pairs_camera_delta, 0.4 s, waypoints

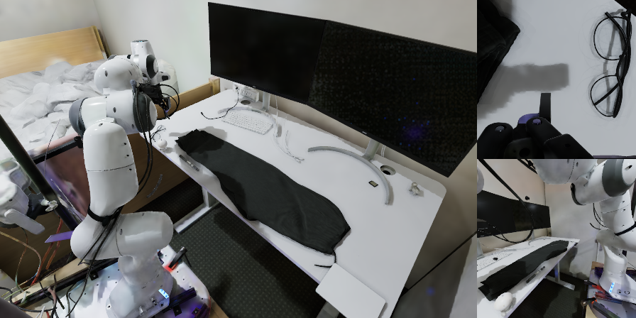R -397 -223 1216, 1 75 66, -98 -11 15, 70. Camera 773, 0 -75 -66

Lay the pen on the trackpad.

position x=+114 y=+72 z=-91 rotation rx=-0.3 ry=-23.8 rz=-20.3 grip=-1
